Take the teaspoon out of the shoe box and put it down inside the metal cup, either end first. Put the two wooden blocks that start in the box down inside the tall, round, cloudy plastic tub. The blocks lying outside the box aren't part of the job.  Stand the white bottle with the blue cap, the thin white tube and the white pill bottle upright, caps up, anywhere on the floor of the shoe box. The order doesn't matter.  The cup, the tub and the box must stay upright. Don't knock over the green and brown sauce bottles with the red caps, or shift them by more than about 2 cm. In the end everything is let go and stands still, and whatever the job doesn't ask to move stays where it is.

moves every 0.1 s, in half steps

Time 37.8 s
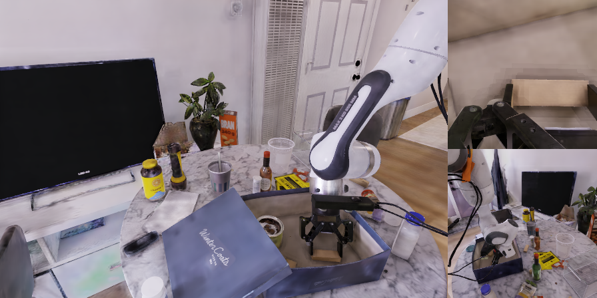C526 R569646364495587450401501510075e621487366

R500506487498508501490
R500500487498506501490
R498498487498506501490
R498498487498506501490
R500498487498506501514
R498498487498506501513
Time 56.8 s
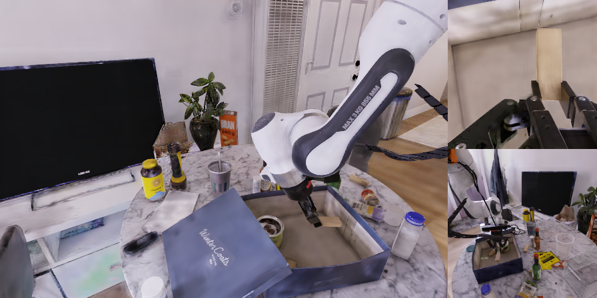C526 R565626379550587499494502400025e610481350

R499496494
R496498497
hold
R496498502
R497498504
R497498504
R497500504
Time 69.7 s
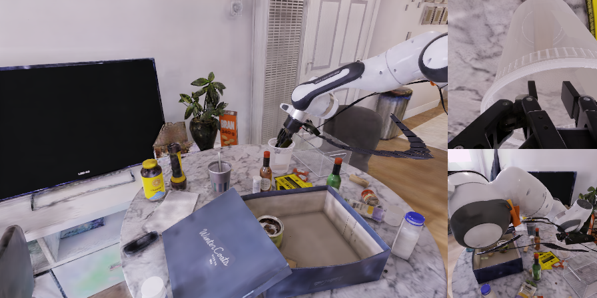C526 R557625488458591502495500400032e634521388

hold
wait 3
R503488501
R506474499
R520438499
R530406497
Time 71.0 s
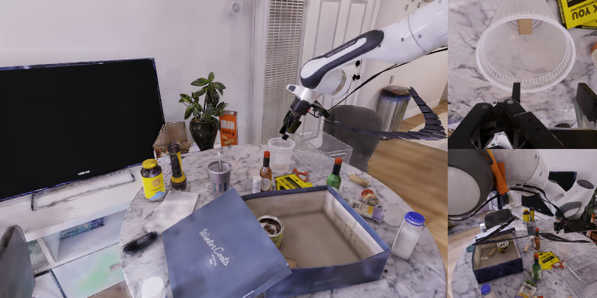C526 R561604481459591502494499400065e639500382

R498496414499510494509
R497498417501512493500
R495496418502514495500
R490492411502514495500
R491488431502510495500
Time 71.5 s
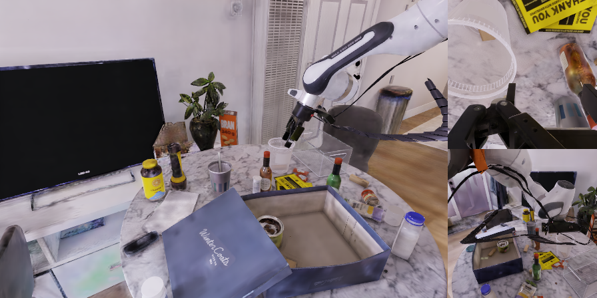C526 R560605464463593502489498401070e639488375

R487486428502510495500
R485484427502512495500
R482486418503514496500
R483486437503512496500
R481484434505510496500
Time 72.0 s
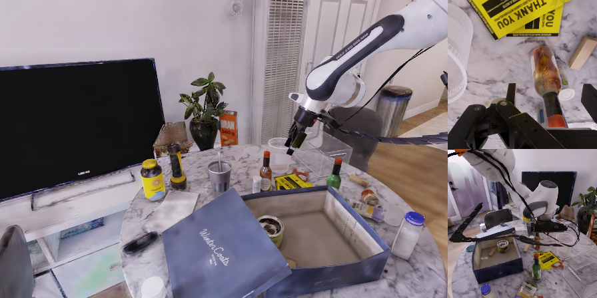C526 R558605449466594503484497401070e638480367

R479484430505510496500
R477484420505512496500
R479484439504510498500
R478482437504510498500
R477480435504512498500
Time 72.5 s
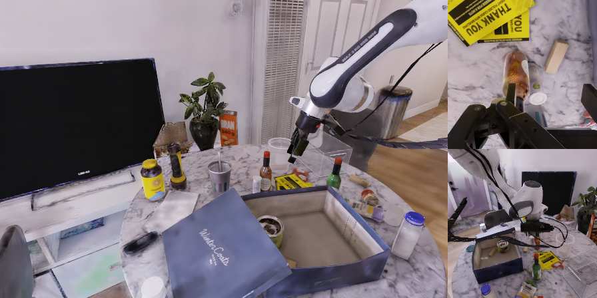C526 R557605434469595503480497402070e636474360

R475482426505512497500
R474482442505510497500
R472482438505510497500
R473484435505510497500
R471488427505512497500
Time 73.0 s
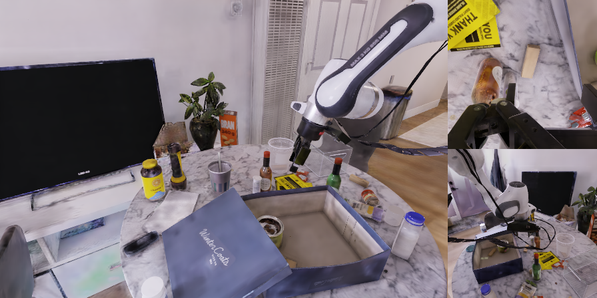C526 R555605419472596505475497403070e634469352

R474486446504508498500
R472490442504508498500
R471494441505510497500
R468498431505510497500
R469496446506508499500
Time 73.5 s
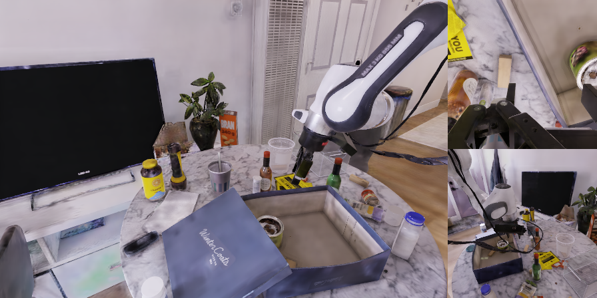C526 R553608404475597505470497405070e631467346

R468498444506508499500
R468504444505508497500
R466510434505508497500
R466504450506506499500
R463510447504506500500
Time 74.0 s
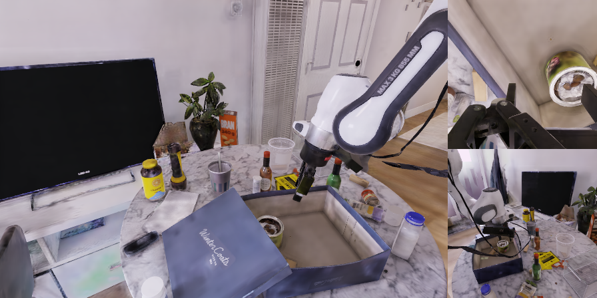C526 R552612391479598506465498406070e627466341

R464514444504506500500
R462522436504508498500
R463516451504506500500
R459522449504506500500
R458532447504506500500
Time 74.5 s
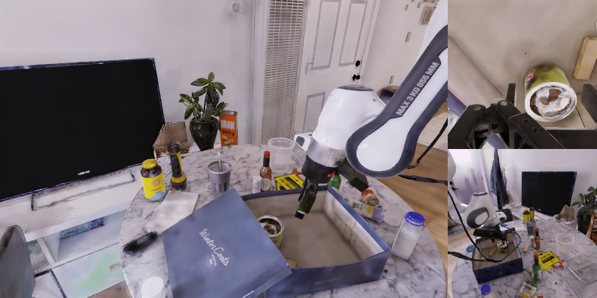C526 R551616379483598506460499408070e623466337

R456542441503506501500
R455538453
R456540459503504501500
R457538467
R457536472503504501500
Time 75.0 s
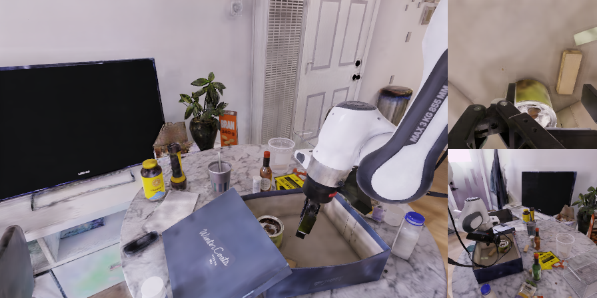C526 R550623368485599507456499410070e616468334

R457534472
R458530478
R459524484504500503500
R461518492
R460516495
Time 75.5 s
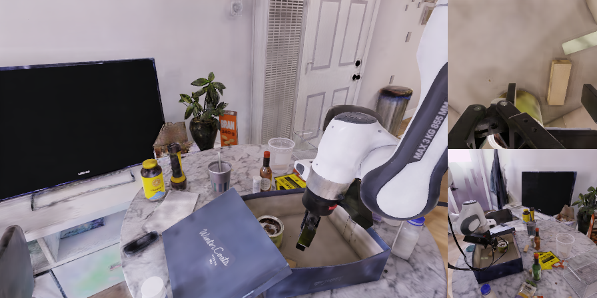C526 R549627364486599507454500411070e612470333

R460514495504500503500
R459516493
R458518492
R458518492
R458514496
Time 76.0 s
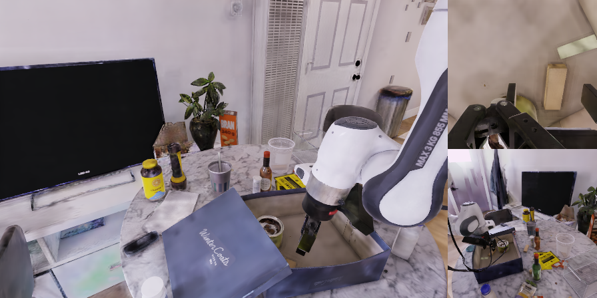C526 R549629361487599507454500411070e610471332

R458512500
R459508502
R458506505
R458506505
R458506505
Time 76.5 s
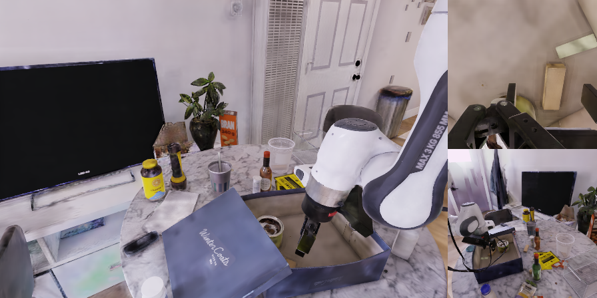C526 R548629361486599507454500411070e609472332

R464508504
R473508504
R485506505
R493504504
R499500503
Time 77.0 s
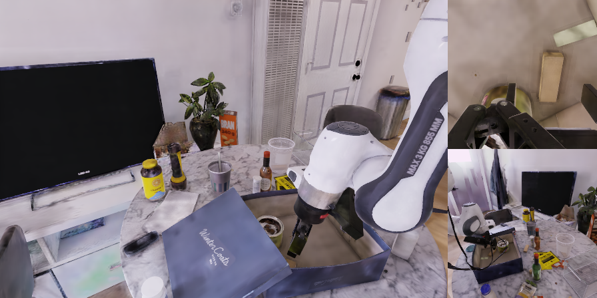C526 R544630362485599508454501411070e607474332

R502496499
R504496498
R504496498
R504496498
R504496498
R504496498
R504496498
R504496498
R504496498
R504496498
R504496498
R504496498
R504496498
R504496498
R504498498
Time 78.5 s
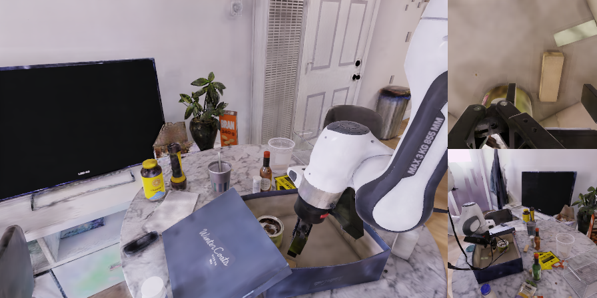C526 R544630362485599508454501411070e607473332

hold
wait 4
R496514502
R495528504
R494552505
R491574509
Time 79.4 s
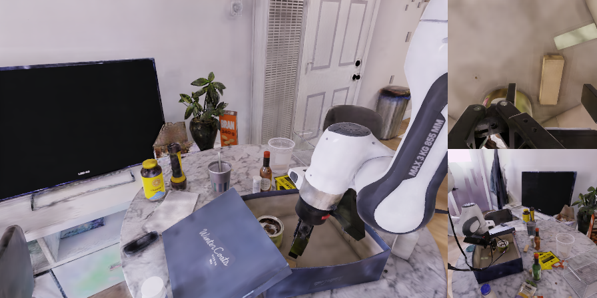C526 R545632361485599508454501411070e606474332

R487580511
R482578513
R478568513
R476560514
R478550513
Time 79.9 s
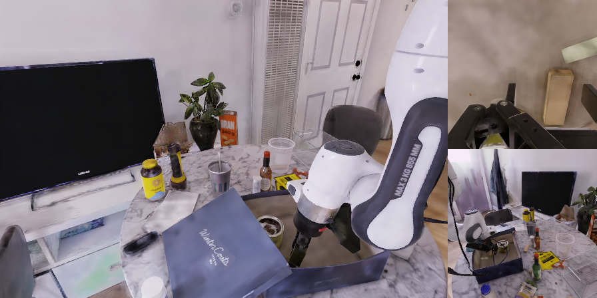C526 R545641362486599508454501411070e600481335

R479544512
R482534509
R484528508
R484522508
R486520507
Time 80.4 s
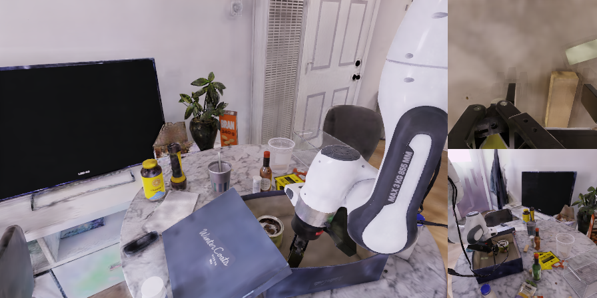C526 R544644362486599508454501411070e597484336

R486518507
R487518506
R489518505498500501460
R493514504498500501460
R496508502498498501460
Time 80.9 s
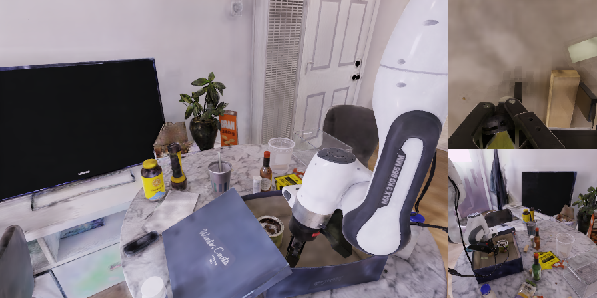C526 R542646363485599508454500411053e596486337

R498502501500498500460
R500498500500498500460
R499496498500498500461
R502496499500498500470
R502496499500498500475
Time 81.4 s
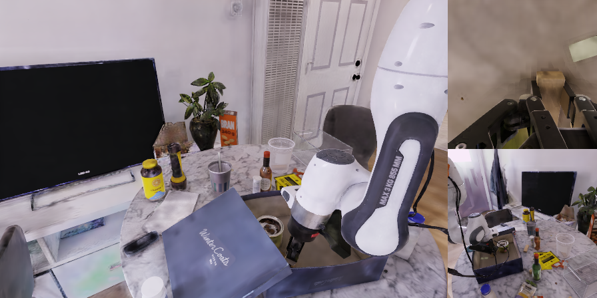C526 R542647363485599507454500411025e596486338

R503496501500498500475
R503496501500500500475
R503496501
R502496499
R502496499
R502496499
R507484496
R512474497
R537464498
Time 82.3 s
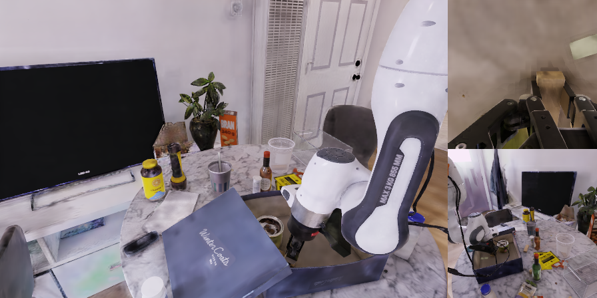C526 R542645364484599508455500411025e597486338

R561458501
R586464507
R599474512
R605482515
R607488514
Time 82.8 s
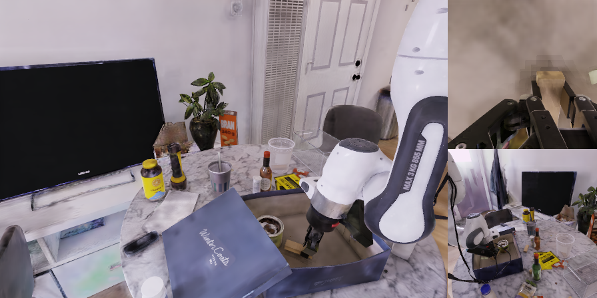C526 R556642367485599508454500411025e603481341

R600492513
R592494511
R567504505
R546516502
R524518499
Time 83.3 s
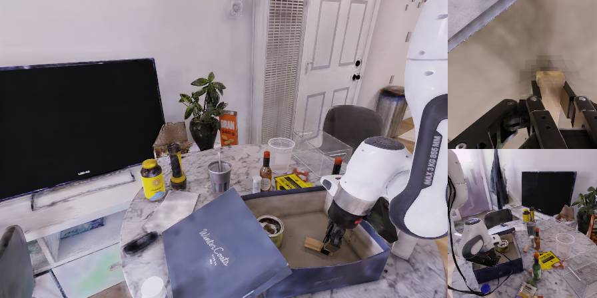C526 R570643369485599507454499411025e608480347

R513524498
R506520499
R505516502
R504512503
R503510505
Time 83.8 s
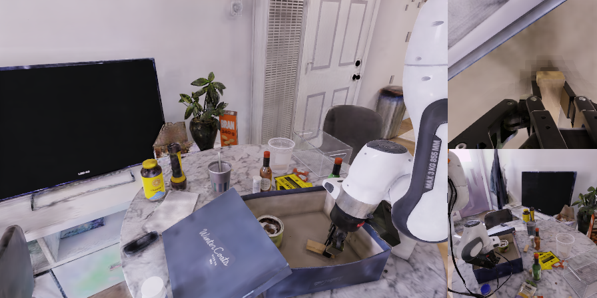C526 R571644368485599507454499411025e607481347

R501510506502500499525
R501510506502500499525
R501508506502500499525
R500508504502500499518
R497504504502498499509
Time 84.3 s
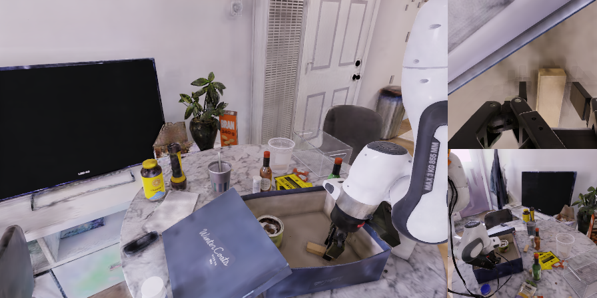C526 R571645369485599507455500411050e606482348

R496502502
hold
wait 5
R502488499
R504476498
R496452502496500491500
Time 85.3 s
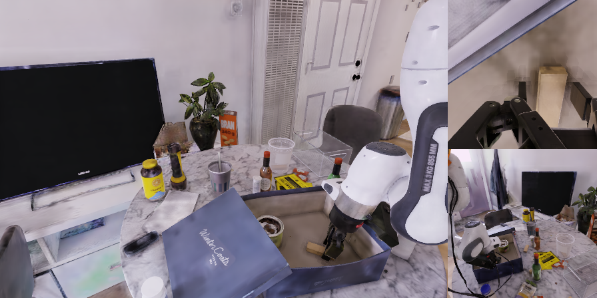C526 R571645369485599508455500411050e606481347

R491428504492500484500
R478426511484502472500
R467432514481502465500
R461444521478504460500
R460458522477504458500
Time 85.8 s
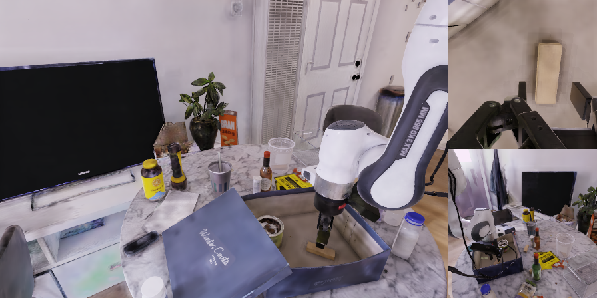C526 R566636372504600499457501410050e613474343

R460470518477506458500
R459478511479506461500
R463490507480506468500
R468498502482506473500
R472504498484506477500
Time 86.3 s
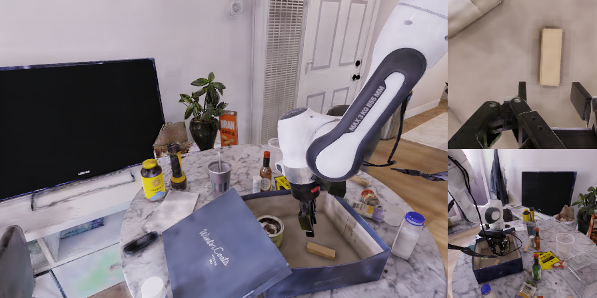C526 R561631377526596489457501410050e610477345

R473502495485506478500
R474500493486506480500
R476498492489506486500
R478496491489506486500
R480496490489506486500
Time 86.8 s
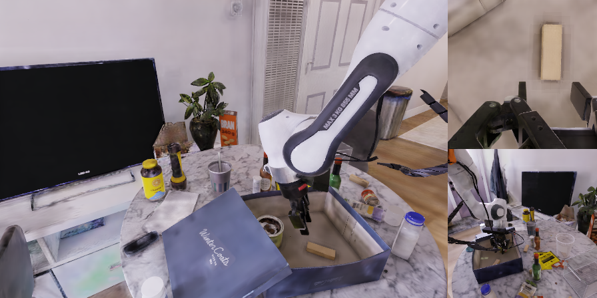C526 R558631378535592485457501410050e606482347

R483496488490506489500
R486498485492506493500
R489498483493506495500
R493496481494506496500
R493494481494506496500
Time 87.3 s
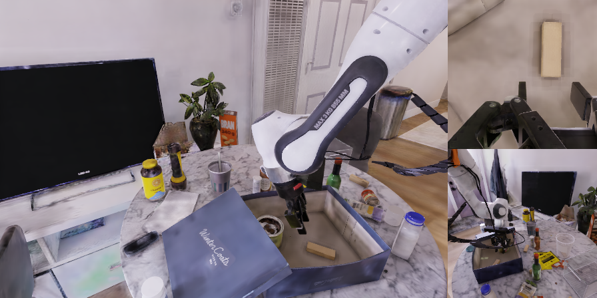C526 R557631379538591483457501410050e604484348

R495494480495506498500
R495496485496504497500
R497498490
R498500496
hold
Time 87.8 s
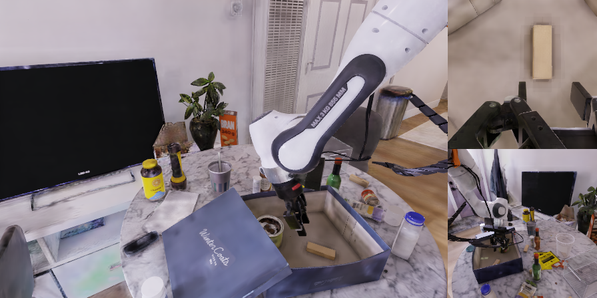C526 R556631376538590481455500410050e604485348

hold
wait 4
R505512497
R511524495
R519546489
R524562486
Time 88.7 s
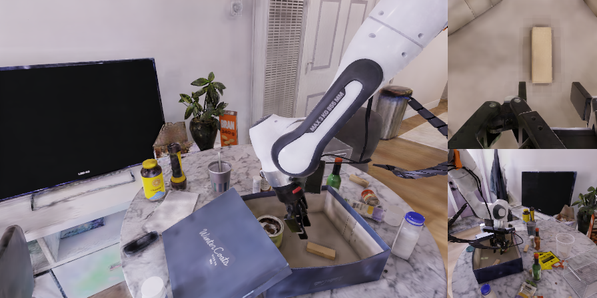C526 R557634375540590479455499411050e603486349

R525564488
R524558490
R522546496504500505500
R520538499504500505500
R516528501506498504500
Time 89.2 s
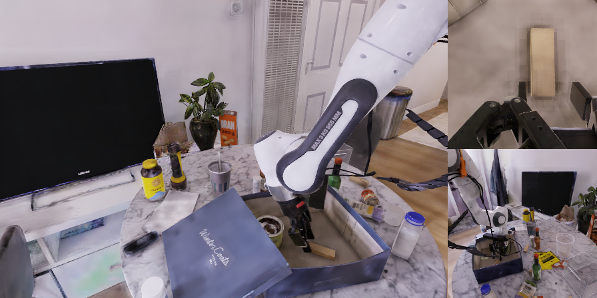C526 R560643373540589478454499411050e600491351

R514524502506498504500
R511516504506498504500
R510510506506498504500
R510506506506496504500
R508504507506496504500
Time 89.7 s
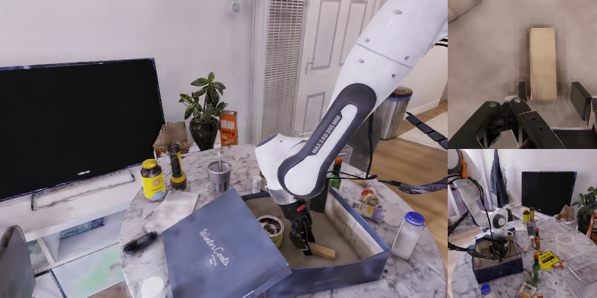C526 R561645372539589478453499412050e600492351

R510504506504496505500
R510502506504496503500
R509498505503498501460
R505494502503498501460
R503492501503498501460
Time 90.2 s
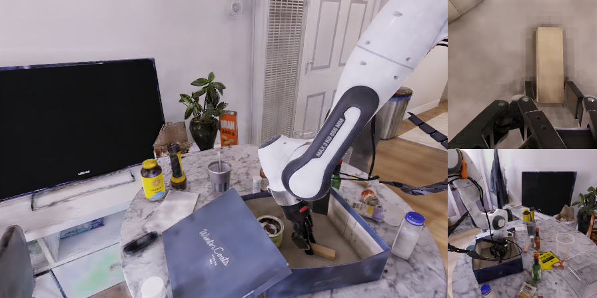C526 R562646373538590480455500411033e600491351

R501492497500500500462
R501494497500500500471
R499496498500500500475
R499498498500500500475
R497498499500500500475
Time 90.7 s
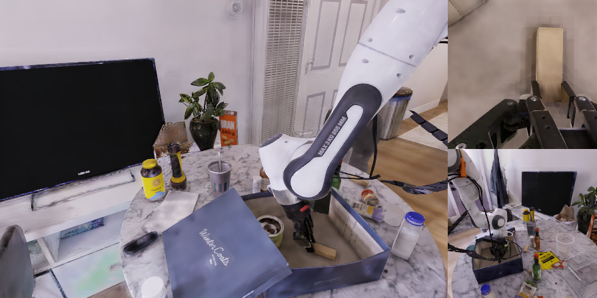C526 R562645373538591481455500411025e601490351

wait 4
R498492505
R496482511
R495452522
R495426531
R496404538
R497392539
